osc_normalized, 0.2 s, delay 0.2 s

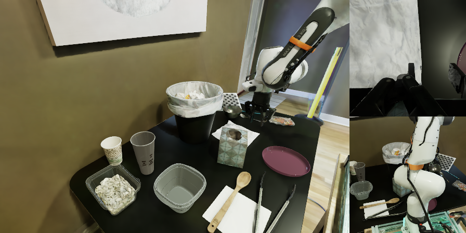R 437 -196 130, -1 -1 -100, -99 10 1, 45. Camera 207 601 566, 62 -62 -47, -72 -70 -3

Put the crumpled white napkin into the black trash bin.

[-0.001, -0.002, -0.033, -0.001, -0.001, 0.030, -0.09]
